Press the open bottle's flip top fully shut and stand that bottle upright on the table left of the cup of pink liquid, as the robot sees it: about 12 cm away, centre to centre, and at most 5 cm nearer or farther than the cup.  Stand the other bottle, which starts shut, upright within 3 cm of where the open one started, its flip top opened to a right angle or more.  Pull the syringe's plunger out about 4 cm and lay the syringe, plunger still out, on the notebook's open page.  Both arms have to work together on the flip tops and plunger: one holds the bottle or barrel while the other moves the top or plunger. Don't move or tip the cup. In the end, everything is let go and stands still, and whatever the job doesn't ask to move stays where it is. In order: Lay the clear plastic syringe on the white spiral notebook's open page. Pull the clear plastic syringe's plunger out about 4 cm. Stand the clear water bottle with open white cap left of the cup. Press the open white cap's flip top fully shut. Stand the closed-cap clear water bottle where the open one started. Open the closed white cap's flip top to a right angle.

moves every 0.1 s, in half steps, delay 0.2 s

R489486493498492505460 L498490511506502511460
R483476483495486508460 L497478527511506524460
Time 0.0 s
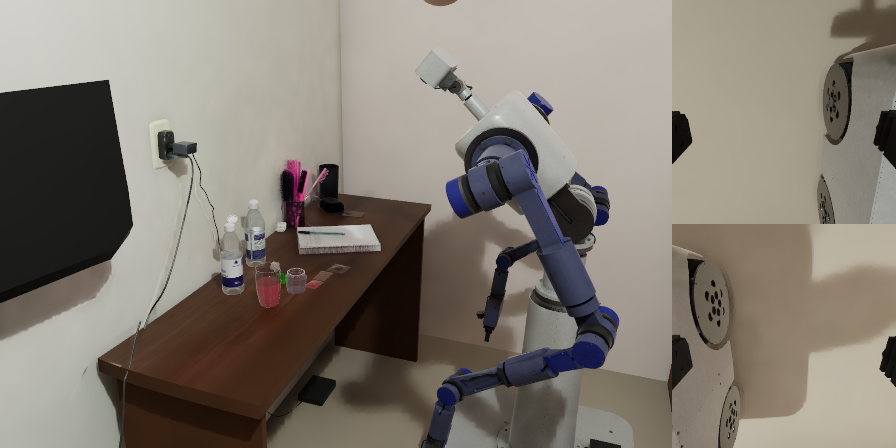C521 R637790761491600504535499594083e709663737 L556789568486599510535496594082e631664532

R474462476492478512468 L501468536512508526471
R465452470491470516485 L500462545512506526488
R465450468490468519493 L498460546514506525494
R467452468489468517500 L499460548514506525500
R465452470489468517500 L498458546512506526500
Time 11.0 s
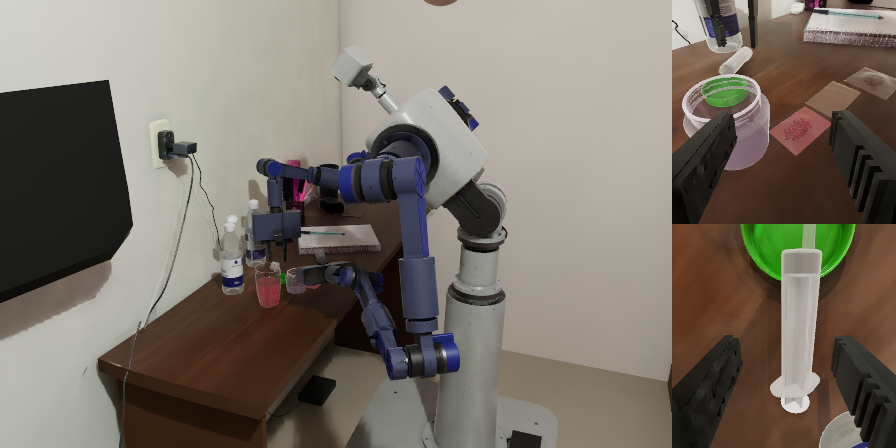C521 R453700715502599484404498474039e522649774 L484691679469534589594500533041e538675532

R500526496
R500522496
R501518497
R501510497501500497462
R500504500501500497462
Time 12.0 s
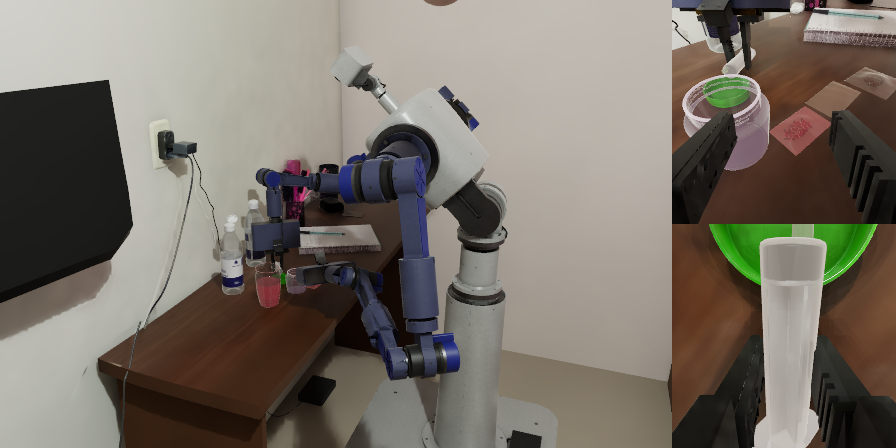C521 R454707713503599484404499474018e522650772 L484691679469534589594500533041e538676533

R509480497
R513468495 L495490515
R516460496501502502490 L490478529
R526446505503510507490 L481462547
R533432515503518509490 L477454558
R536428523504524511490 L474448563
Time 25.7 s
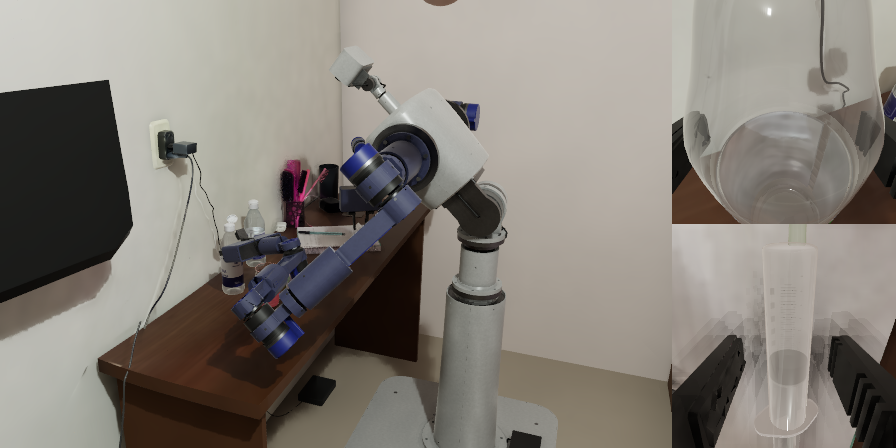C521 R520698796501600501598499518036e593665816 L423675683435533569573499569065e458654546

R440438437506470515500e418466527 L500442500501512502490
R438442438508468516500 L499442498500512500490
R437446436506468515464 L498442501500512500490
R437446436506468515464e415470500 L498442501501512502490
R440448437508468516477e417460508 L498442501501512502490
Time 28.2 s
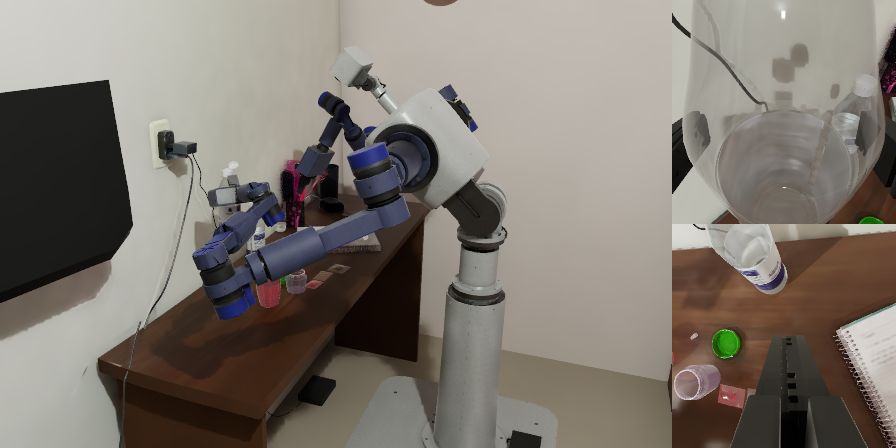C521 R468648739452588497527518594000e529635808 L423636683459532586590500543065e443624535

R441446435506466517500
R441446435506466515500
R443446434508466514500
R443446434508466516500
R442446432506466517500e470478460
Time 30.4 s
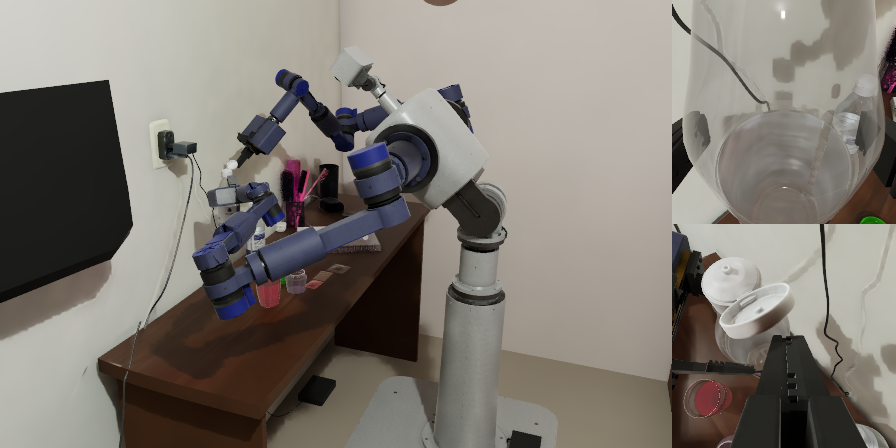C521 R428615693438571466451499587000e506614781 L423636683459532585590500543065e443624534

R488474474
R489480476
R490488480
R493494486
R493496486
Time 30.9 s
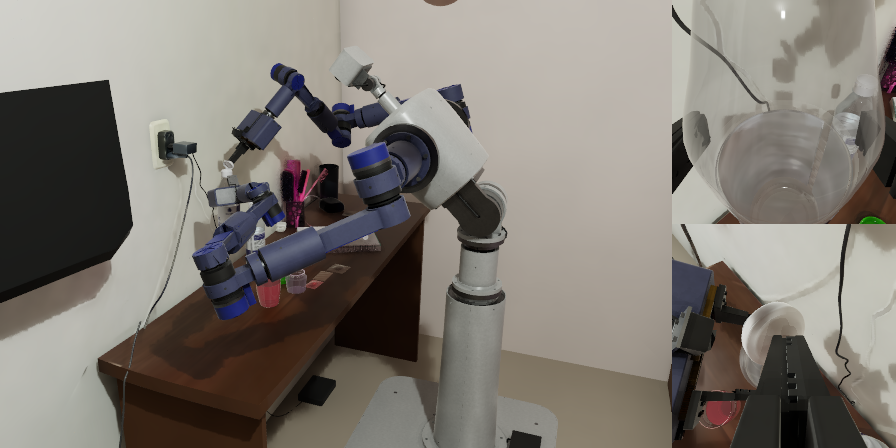C521 R426610686438571466451499587000e503609775 L423636683459532585590500543065e443624534

R493498486
R494500485
R496500489
R495502491
R495504491
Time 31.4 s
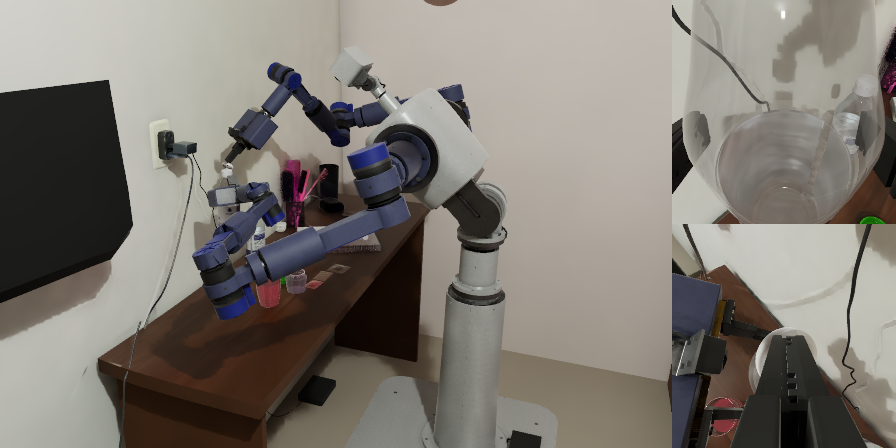C521 R424609683438571466451499587000e502608772 L423636683459532585590500543065e443624534

R496504491
R497504493
R495504493
R496504495
R499504496
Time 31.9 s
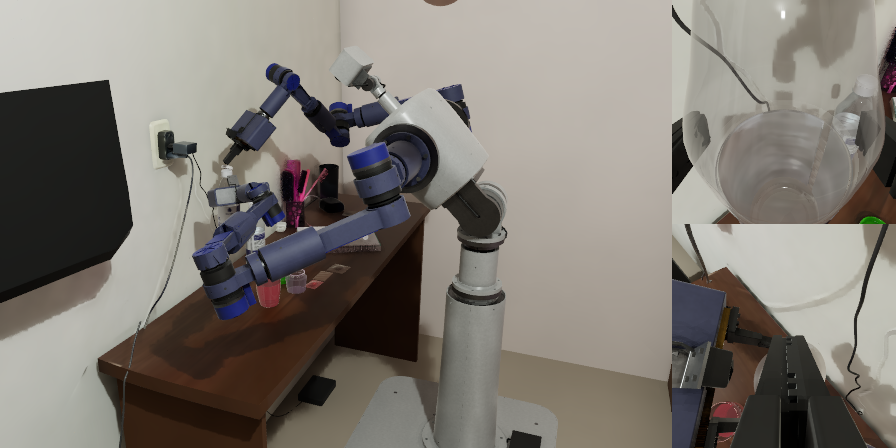C521 R423609681438570466451499587000e502608770 L423636683459532585590500543065e443624534

R499506498
R500506500
R500506500
R500506500
R500506500
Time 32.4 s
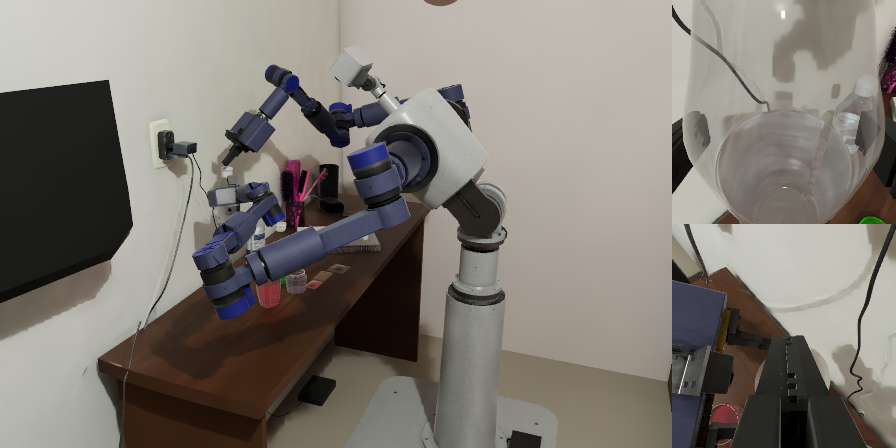C521 R422610680438570466451499587000e502608769 L423636683459532585590500543065e443624534

R498504501
R498504501
R500504500
R500504500
R500506500
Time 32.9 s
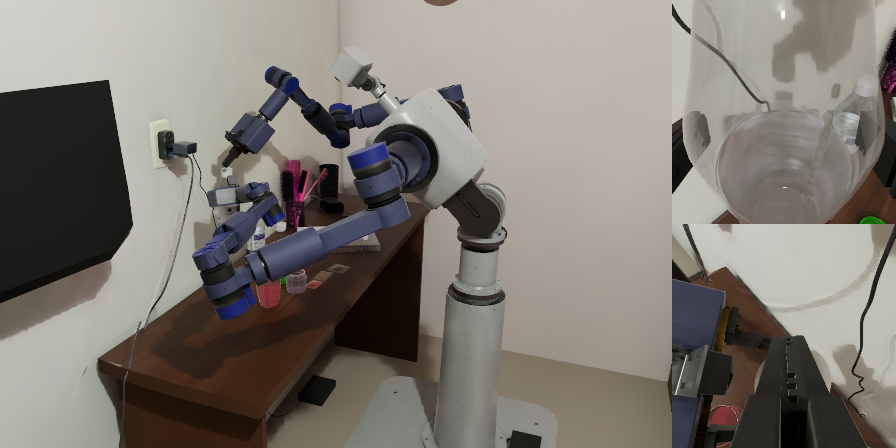C521 R422611680438570466451499587000e502609769 L423636683459532585590500543065e443624534

R500506500e502512495
R500506500
R500506500
R500504500
hold
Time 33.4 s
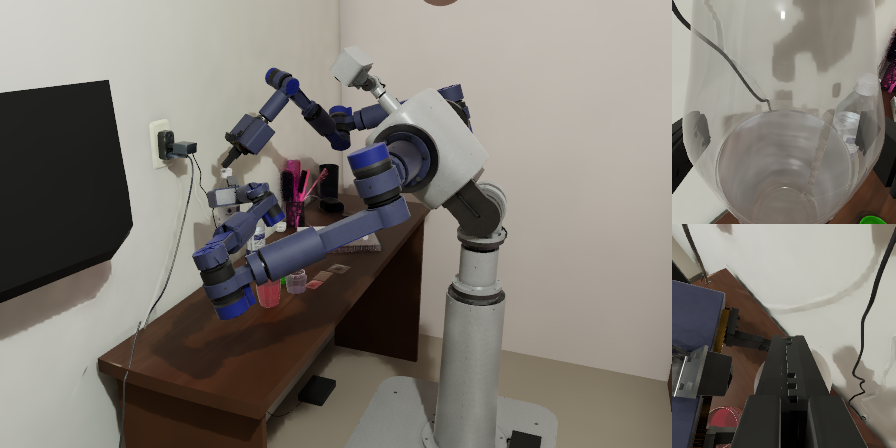C521 R422612680437570465451499587000e502610769 L423636683459533585590500543065e443624534

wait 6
R505492507
R509484512
R505486509
R508494510
R514496514
R516500520501502502540 L504504488499496498490
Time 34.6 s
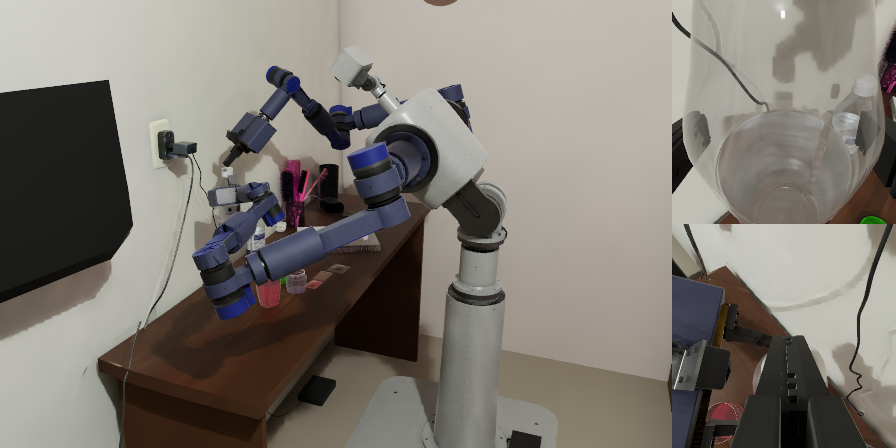C521 R424611681438570465451499587000e502610770 L423636683459532586590501543065e444624534

R516502520501504502540 L509506478500494500490
R515508518501506502540 L512506476500492500490
R512512515500508504540 L512506474499490498490
R510516515500510504538 L512504474500490500490
R510518515501512504522 L512506474500492500490
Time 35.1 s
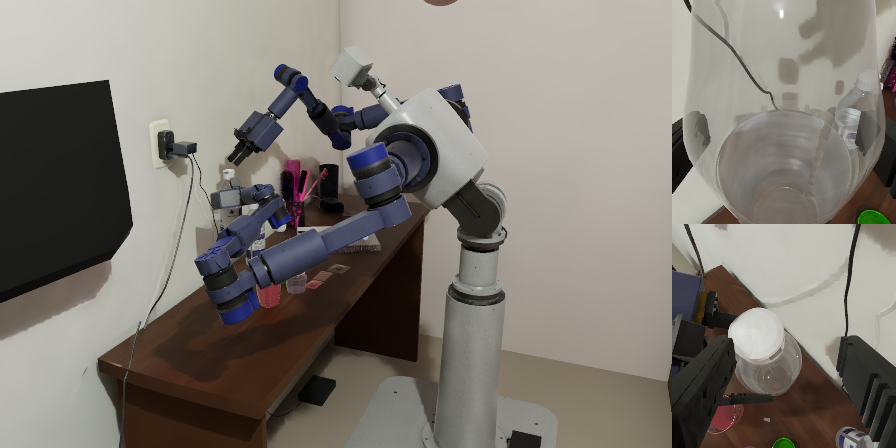C521 R428611686435569468454498589060e504612774 L426636679455532583588500548065e446626533

R509520514502514506507 L512508474500492500490
R507520514500516506500 L510506475500490500490
R507520514500516506500 L512506474500490500490
R507520514502514506500 L512506474500492500490
R509520514502514506500 L512506474500492500490
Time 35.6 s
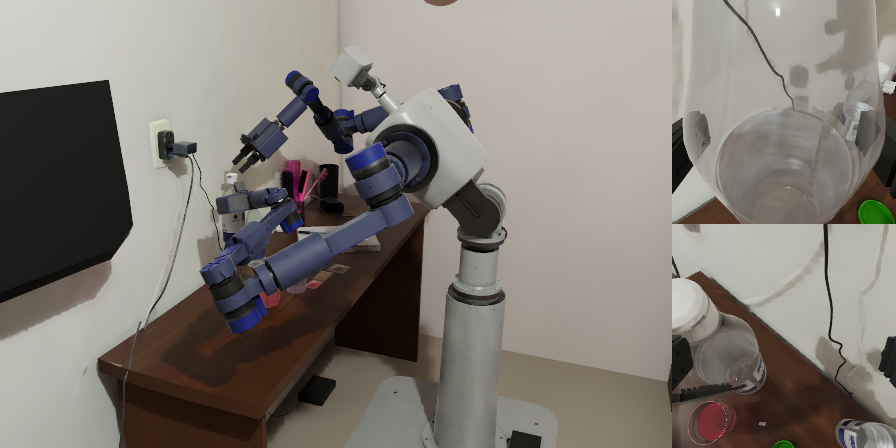C521 R430615689428566476466497594082e505615776 L428637672448532579584501554065e448630531

R509520514500514506500 L512506474500490500490
R509520512501514508500 L512506476501490497490
R507520514502514506500 L512506476501492497490
R507520514502514506500 L512506474500492500490
R509520512500516506500e505522492 L512506474500490500490
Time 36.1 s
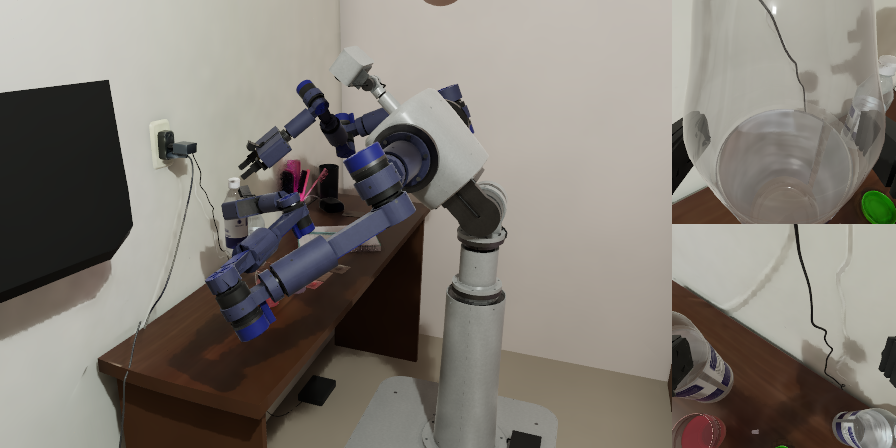C521 R432620693422561487479494598082e506619776 L431639666442532575579500561065e451634529

R509522512500516506500e507524489 L512506474500490500490
R509520512500514506500 L512506474500492500490
R509520514500514506500 L512506476500492500490
R509520514502516506500 L512506476500490500490e518528504
R509520512502516506500 L512506474499490498490e520532503
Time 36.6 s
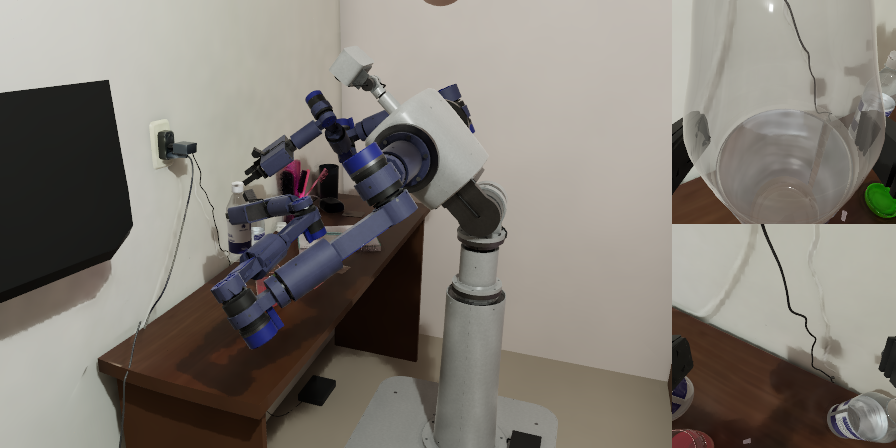C521 R434626697417556500496493600082e508624775 L434640658436532570573501568065e455638528

R509520512501514508500 L514506475499492498490
R509520514501514508500 L514506474500492500490
R509520514502516506500 L512506474500492500490
R509518512502516506500 L512506476500492500490
R511520511500514506500 L512508476500490500490e522530502
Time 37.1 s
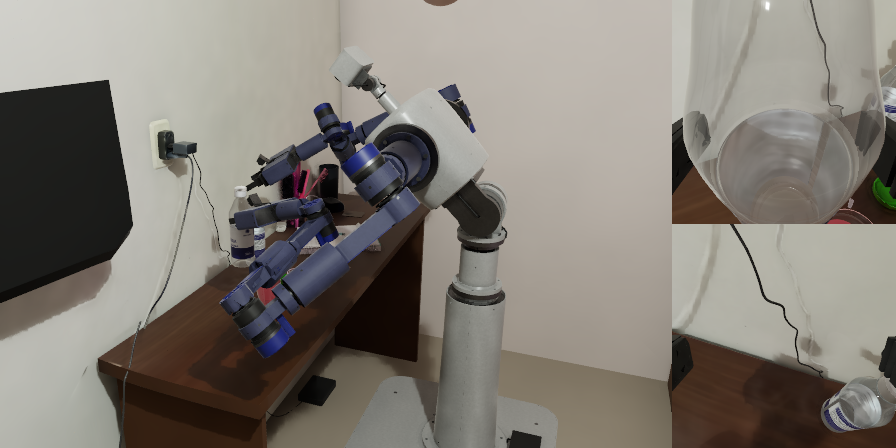C521 R437630700415551512509492599082e508627773 L437641652430532564568501573065e458643528

R509520514500514506500 L512510476500492500490e527530498
R509520512500516506500 L512514476499494498490
R509520512500516506500 L511516477499494498490
R509520512502514506500 L509518479500494500490
R509520514502514506500 L510520481
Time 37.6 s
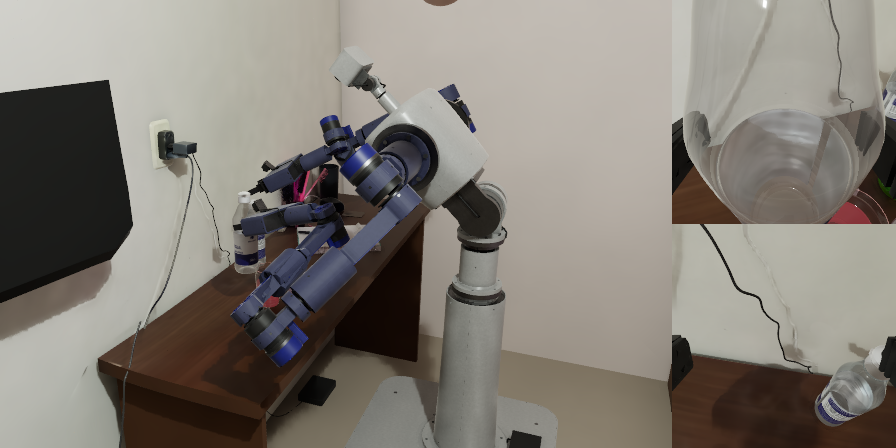C521 R439635704415546524524494597082e509630769 L440643646426532559563500578065e464648527

R511520513500516506500 L508522482e536516478
R509520512500516506500 L507524485500498500490e538516475
R509520512500514506500 L507528485
R509520514500514506500 L508526486
R509520514502514506500 L508526486
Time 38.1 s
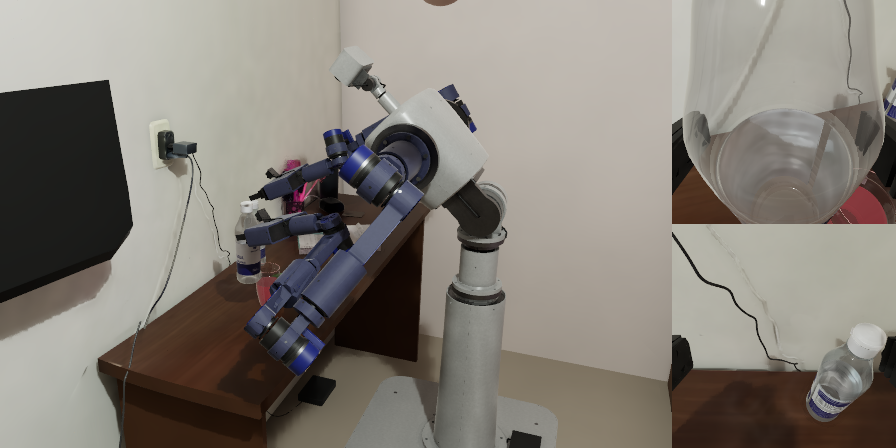C521 R442641707417541537539495592082e510633765 L442649641424532557560500580065e471651521

R511520511502516506500 L506526487
R511518511500516506500 L506526487e531502475
R509518514500514504500 L506526487e531504475
R509520514501514504500 L506528487
R507520514502512506500e514526486 L505528485
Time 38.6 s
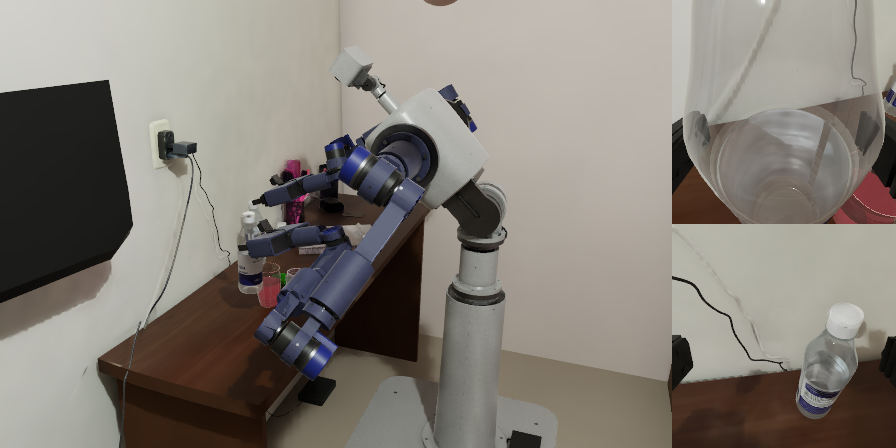C521 R444646711421536549551497586082e512637761 L444655638424532557560501580065e477650515

R507520512500510504500e517528489 L506528487
R507522514499508503500 L506526487
R506520515501508504500 L506526487
R504520516501506504500 L507526489e526500484
R502520516501504502500 L505526490e525502486
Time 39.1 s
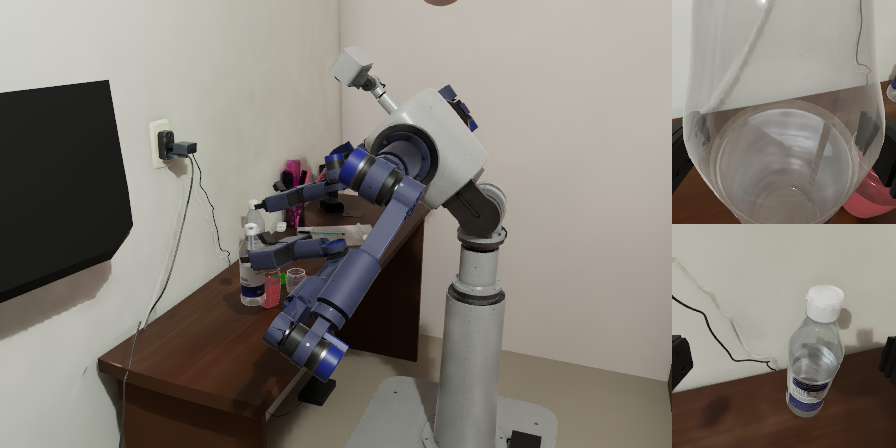C521 R446651714424533556559499580082e515641759 L445662635424531557560501580065e482648509

R502512510 L504518492
R501510508e513520500 L502516495
R500512511500502500500e515524501 L502518495
R502516512 L502518495
R502510510 L502516495
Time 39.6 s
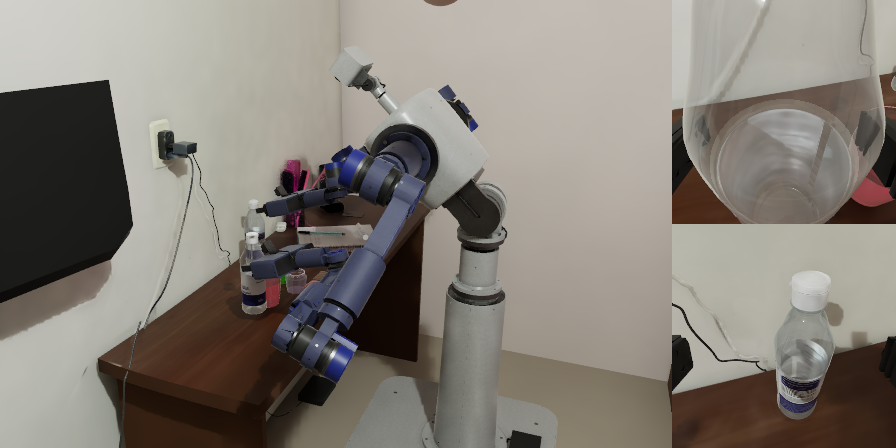C521 R447655717425532558561499579082e516644760 L446666633424531557560501580065e485648507

R500510511 L503516497
R499510509500502500500 L501516497
R498510507e511516500 L501512497
R500508506e513516501 L501510497e514504497
R501508508 L501512497e514506497
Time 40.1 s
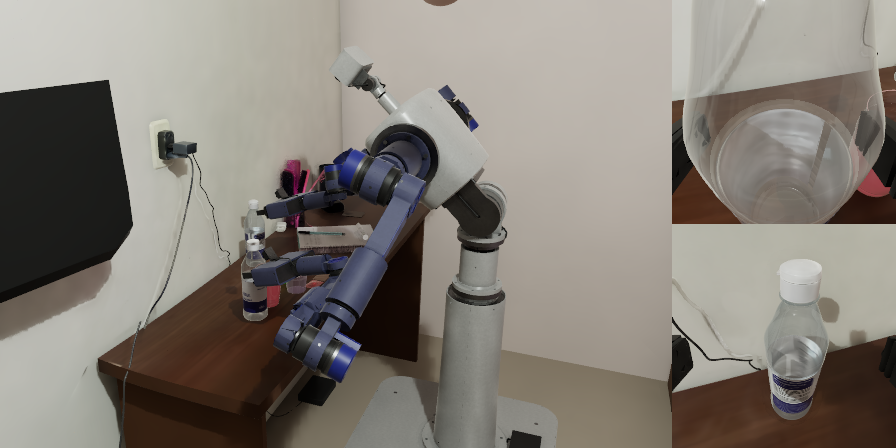C521 R447657719426532559562499578082e518646761 L447671632424532557560501580065e486647505

R500506506 L501512497
R500506506 L501510497
R500506504 L499508498
R500506504 L500508500
R500504504e511514500 L502506499
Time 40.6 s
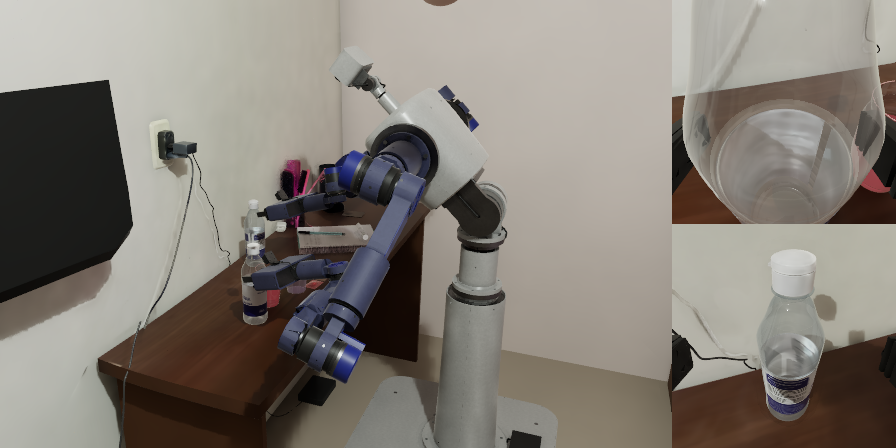C521 R447659721426532560563499578082e520649762 L447673632424532557560501580065e488648505

R500504504e513514500 L502504499
R500504504 L500506500
R499504503 L500506500
R501504502 L499506498
R501504504 L501506497
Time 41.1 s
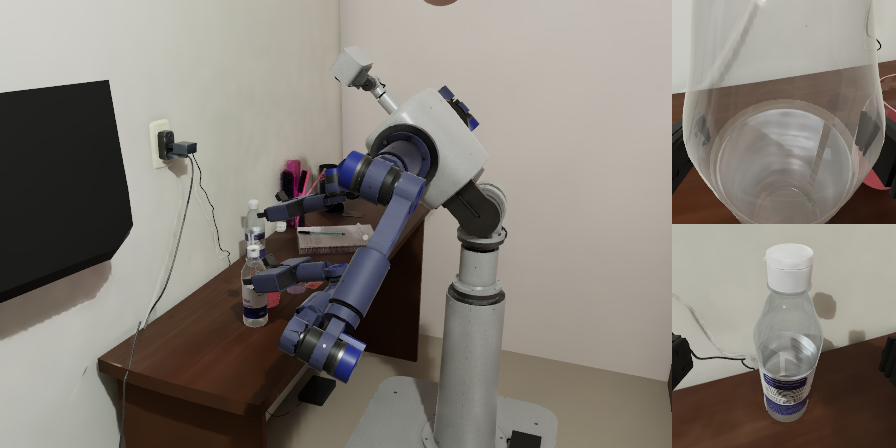C521 R447660722426532559563499578082e522651762 L447675632424532557560501580065e488648505

R500504504 L502504499
R499504503 L500504500
R499502503e510512498 L500506500
R500502504e510512498 L499506498
R501504504 L501506497
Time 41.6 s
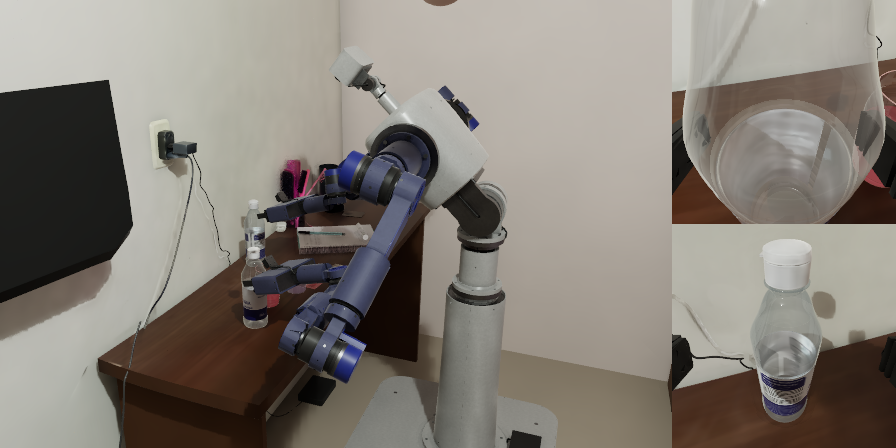C521 R447660723426532559563499578082e522651763 L447676632424532557560501580065e489648505

R500504504 L502506499
L500504500
hold
hold
hold
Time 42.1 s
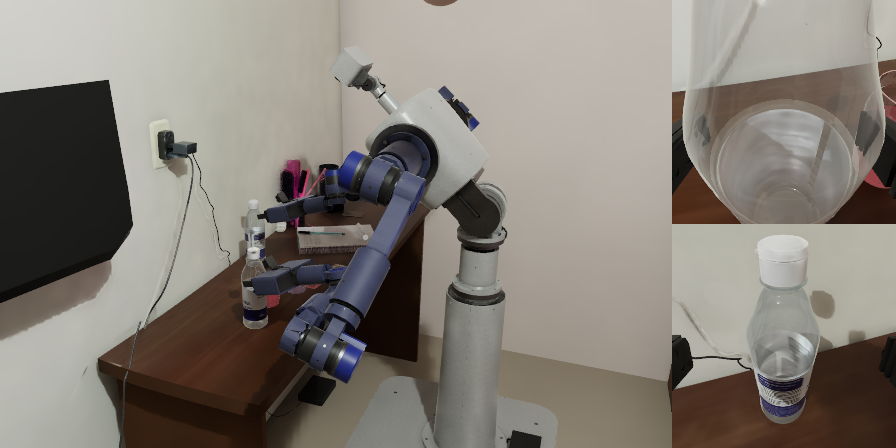C521 R447661724426532560563499578082e524653764 L447676632424531557560501580065e489648504

hold
R493506505 L500502500499500498518
R486514509 L500500500499500498518
R483516513 L503488497500500500514
R482518513 L505478496
R482518513 L507474495
R485514510 L505478496
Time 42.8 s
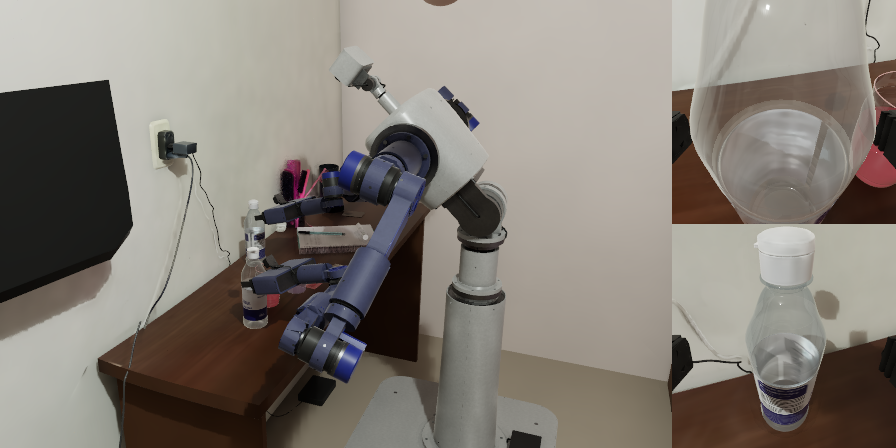C521 R443664726426532559562500578082e524653765 L447674632424531558561500580082e489647504

R489508506 L505478496
R495506504 L507476495
R495506504 L507474495
R495506504 L505474496497500499500
R495504504 L505472496
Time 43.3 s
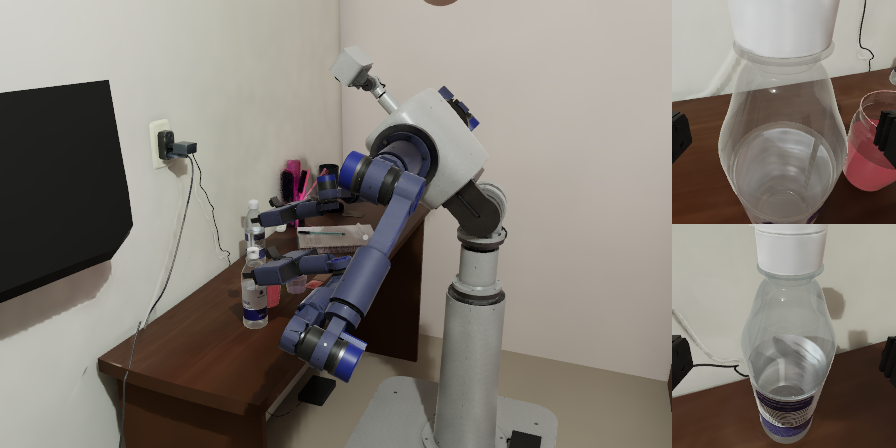C521 R441666727426532559562499578082e524653766 L449668631424531558561500580082e489646503

R495504504 L507472495e511506500
R497504503 L507476495499500498500e515508499
R497506503 L506478498497500493500
R495506504 L504476499495500491500
R493506505 L504472499495500491500
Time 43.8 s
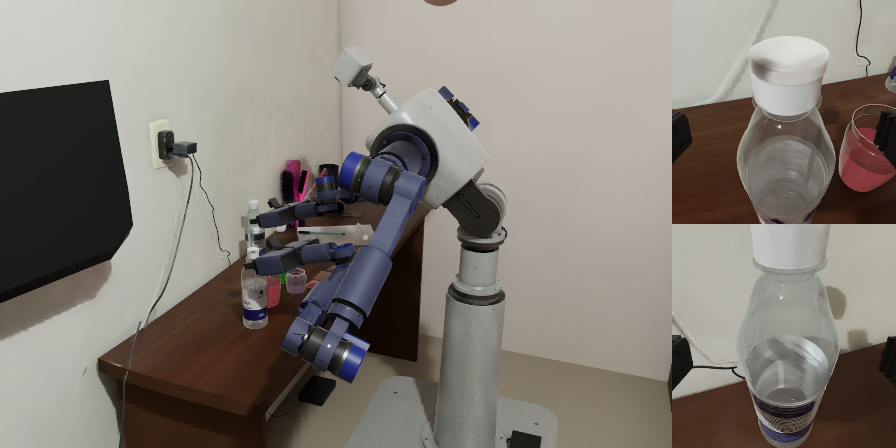C521 R440667728426532559562499578082e525654766 L450661629425534557560501580082e489647504

R495506504 L504472499495500491500
R495506504 L502470499495500491500
R495506504 L502476499495500493500e501526525
R493508505 L501478504495500491500e495538543
R492510507 L502478506491500486500
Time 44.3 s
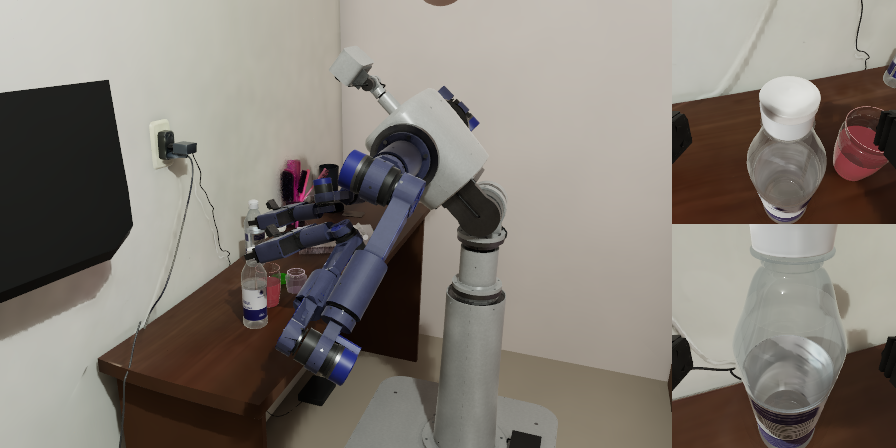C521 R438669729426532559562499578082e525654767 L450654629427542554560501580082e486651509

R492510507 L499470509490502485500
R495508504 L501476508494502489500
R492512507 L497480514492502490500e461530585
R487516511 L494482517488502485500
R492510507 L497484516494502489500
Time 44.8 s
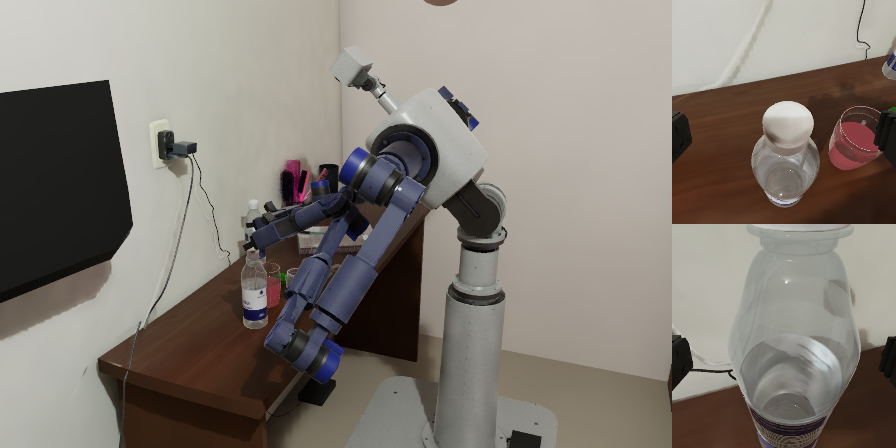C521 R436671730426532559562499578082e525654767 L450649629432553550560500580082e478659525

R494508507 L494492517495502493500
R488512509 L491498521492502490500e478510566
R487516511 L488494526492502490500e474508578
R490512508 L492496524495502491500
R495506504500500500460 L491498522493502492500
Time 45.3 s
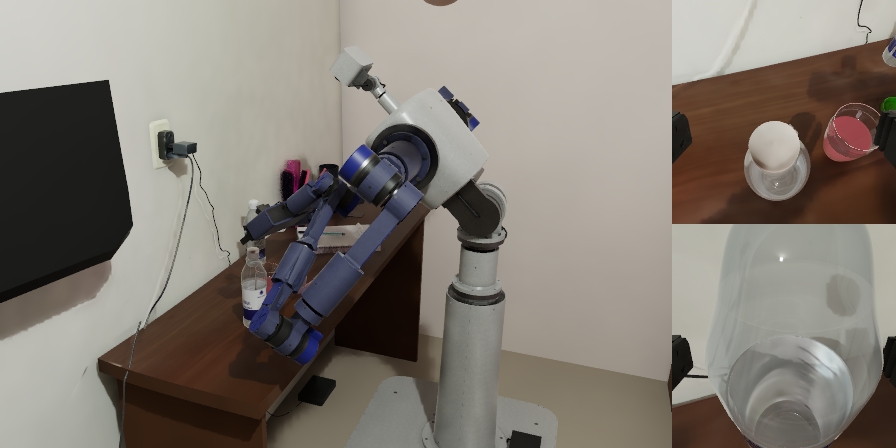C521 R434674733426532559562499578082e526654769 L448647634439564547560500580082e468663546

R498502501500500500460 L489498523492502490500
R499496496500500500460 L488496526492502490500
R498490490500500500460 L489498528492502490500
R497488486500498500460 L489498528492502490500
R497488486500498500460 L490498525492504490500
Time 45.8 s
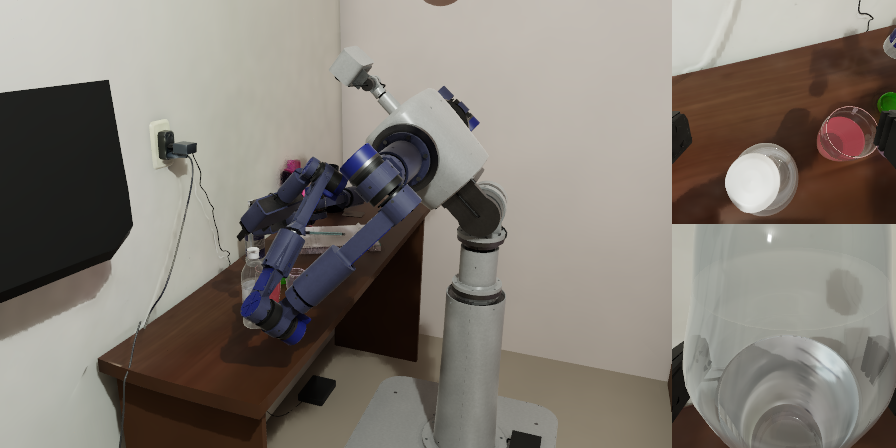C521 R433675734426532559562500578066e526654769 L445647640445572542560500580082e462661560

R497486486 L490498525492504490500e467470527
R498488488 L491498521495502491500e467468515
R496492484501490502490 L490496519493502492500
R494494479500482500490 L491498521493502492500
R493496475500476500490 L490498525493502492500
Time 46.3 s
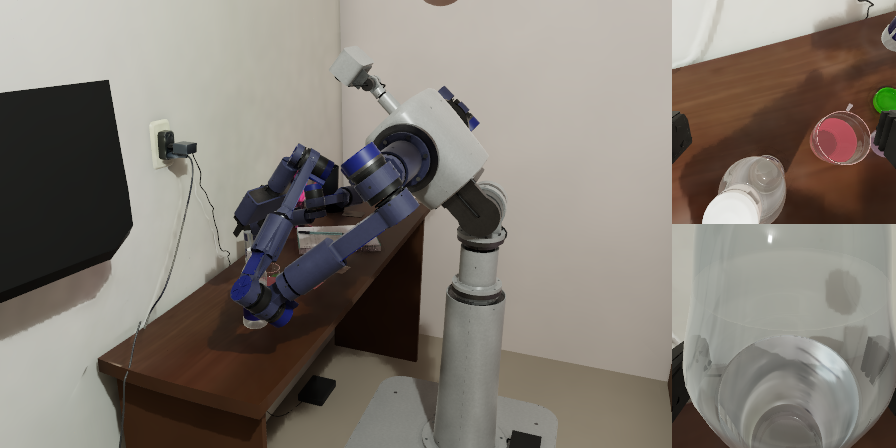C521 R432673730425533557560499580066e525653768 L441647647453580537561500579082e454654569

R492498473500474500490 L489500523492502490500e466460511
R492498473500472500490 L491498522492502490500e461454504
R492498473501472502490 L487496522493502492500
R492500473501470502490 L489498523492502490500
R494500472500470500490 L491500522492502490500
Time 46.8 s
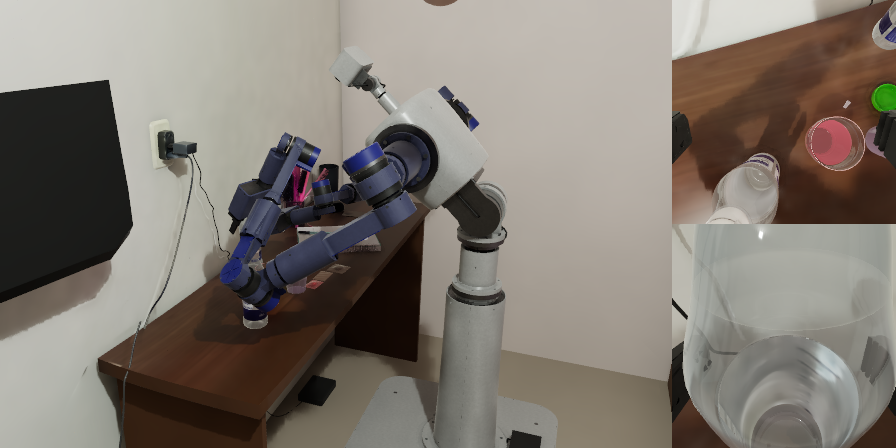C521 R430673722413533537538499592066e526652777 L438647652460586531561500579082e448647574

R493498475500470500490 L491498522493504492472e472458506
R492496473500470500490 L489500523492504490472e468452501
R493496475500468500490 L487498522492502490484
R494498472501468502490e511486547 L489498523493502492495
R493498475501468502490e510484543 L491498522493502492500e481464513
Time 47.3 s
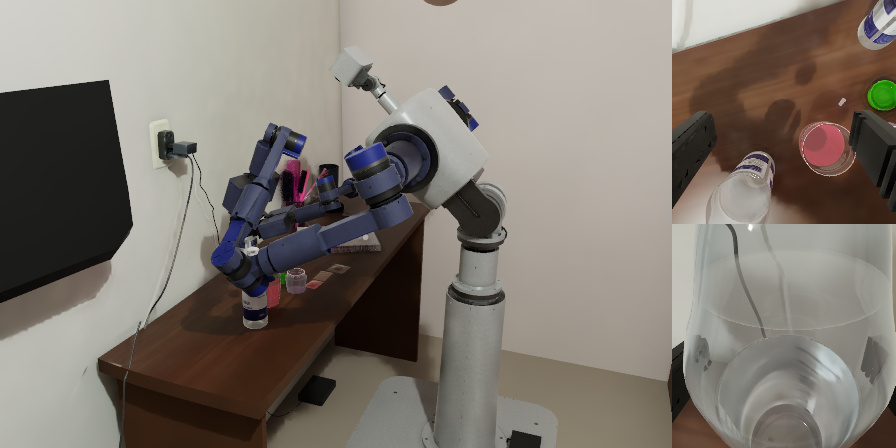C521 R428673714406533510510499599066e527648789 L435647658468591525562499579057e443639578

R494500472500468500490 L491500522492502490500e478458510
R492496473500470500490 L489498521493502492500
R492496473498470501490 L489500523493502492500
R492496473498468501490 L489500523492502490500
R495498474501468502490 L491500522494502489500e487464516
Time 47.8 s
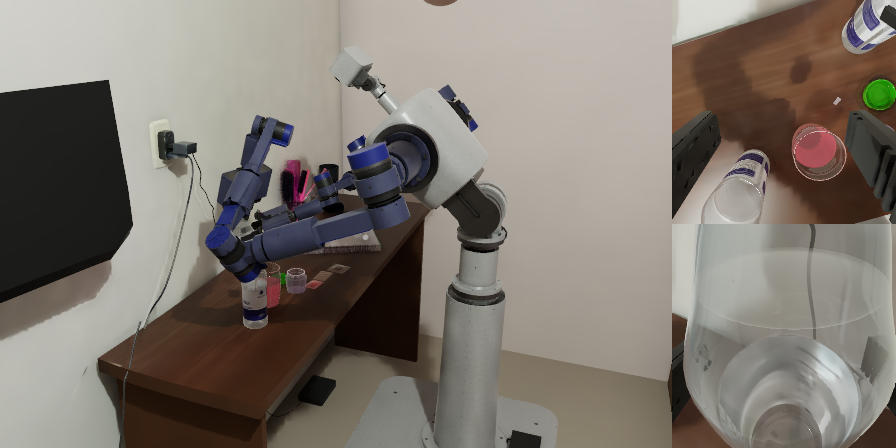C521 R427674707407533482481500598066e528642800 L432648664476595519562500579055e440631583

R495498474501468502490 L491498522494502489500e486462514
R494498472500468500490 L489498521493502492500
R492496473500468500490 L491500522493504492500
R492496473501470502490 L491500522492504490500
R494496485501482502490 L495498515495502493500
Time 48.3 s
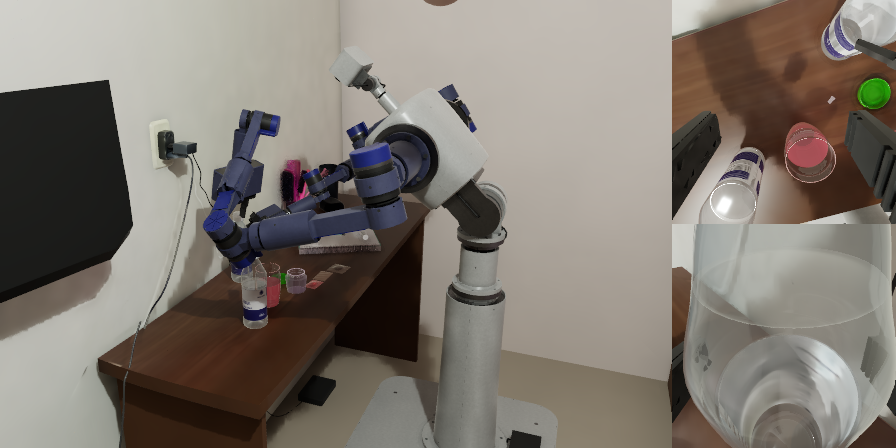C521 R426674700416533458455500589066e526632807 L429648669484598514562499578055e438625588

R497496486500484500490 L497498514496502495500e493474509
R497498480500480500490 L495500515495502493500e493470511
R497496480500480500490 L494498513496502495500
R497496482500482500490 L496498512496502495500
R496496484501484502490 L497498514496502495500
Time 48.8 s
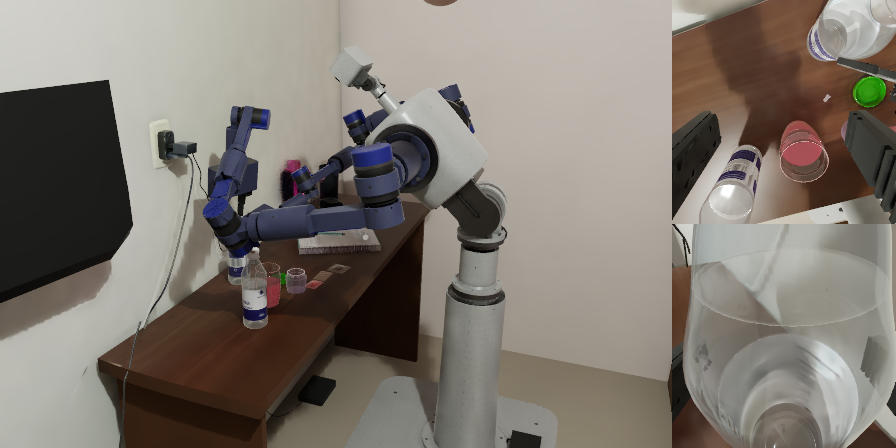C521 R425674695426533441438500578066e521620808 L427648674490599509563499578055e437619593

R496498484500484500490 L499498513496502495500
R497498486500486500490 L498500511496502495500
R497496486501488502490 L497500510
R500498487500488500490 L499498509499502496500
R500498487500490500490 L498498507498502494500e496480506
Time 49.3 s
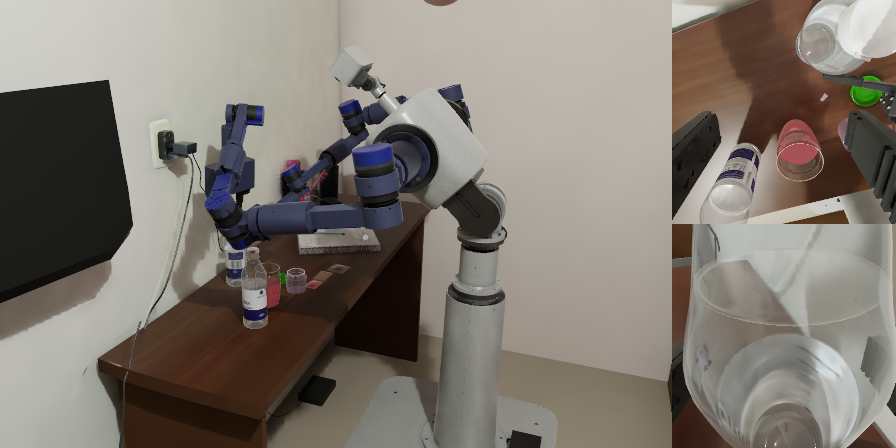C521 R424674692434533432428498569066e517612806 L425648677494600506563499578055e437616597

R498496488500490500490 L498500507e496480506
R498498490500492500490 L498498507497502499500
R499498492500492500490 L500498506
R500498494500494500490 L502498506499502496500
R499498492498494501490 L501500504
